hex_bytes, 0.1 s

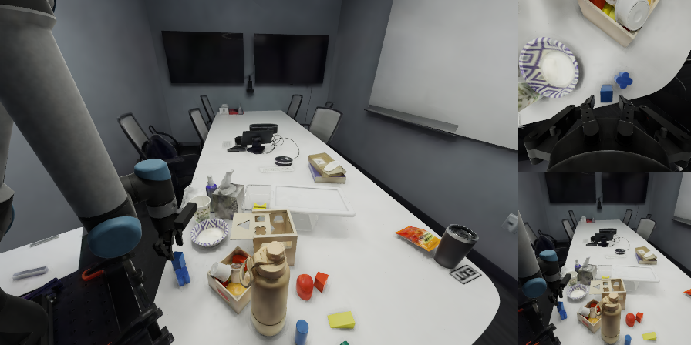R -273 501 443, 0 100 0, -11 0 -99, 51. Camera 592, 0 45 89, 100 0 0

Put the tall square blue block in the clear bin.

7FE80285680080080066F
